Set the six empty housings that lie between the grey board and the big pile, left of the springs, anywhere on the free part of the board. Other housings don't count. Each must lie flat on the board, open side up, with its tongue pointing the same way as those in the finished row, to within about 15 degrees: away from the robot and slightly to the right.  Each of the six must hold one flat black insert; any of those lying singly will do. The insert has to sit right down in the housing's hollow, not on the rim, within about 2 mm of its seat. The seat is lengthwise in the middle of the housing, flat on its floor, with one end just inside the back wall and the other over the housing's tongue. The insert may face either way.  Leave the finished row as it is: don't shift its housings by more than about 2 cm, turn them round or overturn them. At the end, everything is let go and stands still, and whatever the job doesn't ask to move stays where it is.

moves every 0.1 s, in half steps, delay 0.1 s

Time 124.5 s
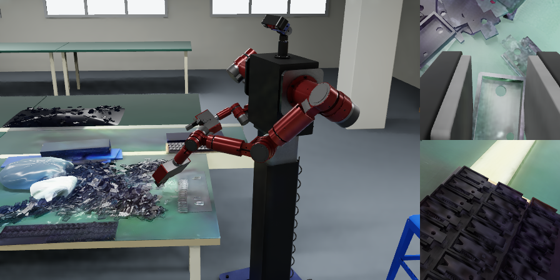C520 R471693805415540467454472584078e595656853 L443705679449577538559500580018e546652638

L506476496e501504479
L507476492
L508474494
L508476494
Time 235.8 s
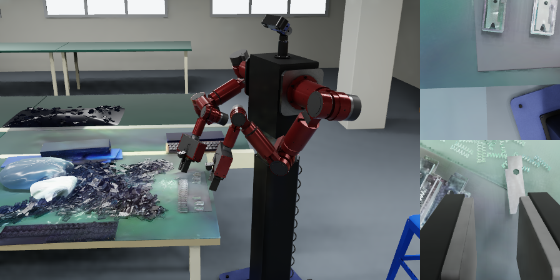C520 R465705710463590476445499584015e485645794 L499689640467594499497500600070e567671651

R491496507e495504513
hold
hold
hold
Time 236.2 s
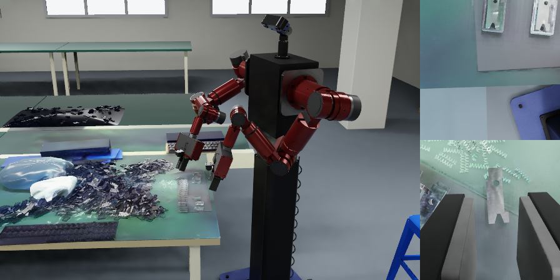C520 R463704712463590475443500582015e484646796 L499689640467594499497500600070e567671651

hold
R494506498503498497500
R489512494505498493500
R488512492505498493500e517512483
R488512492505498493500e522518480
R495518490505498491500
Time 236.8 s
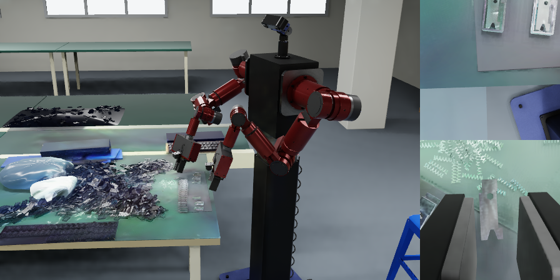C520 R460707711468592477442499581015e485646794 L499689640467594499497500600070e567671651

R491516490505496493500
R491514490504496495500
R492514493505498493500e521508478
R493516495e523516483
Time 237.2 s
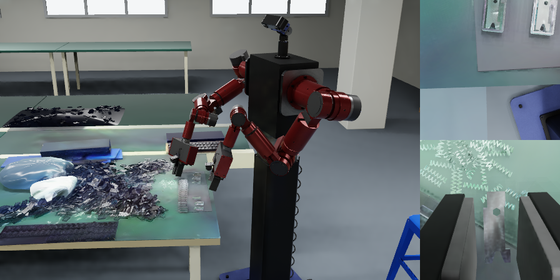C520 R458710709473594480440500580015e488646790 L499689640467594499497500600070e567671651

R502522494
R501514498
R502506501
R501504498
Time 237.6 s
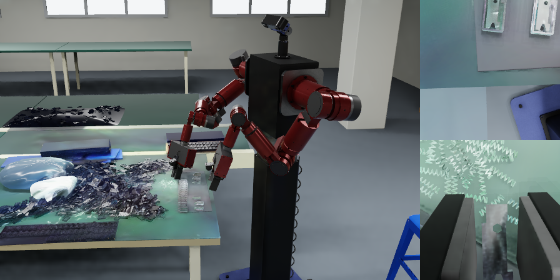C520 R458713709475595481440500580015e491648788 L499689640467594499497500600070e567671651

R501504498500500500495e512512496
R500502500499500502495e511512498
R504502499500500500495
R500500500500500500495
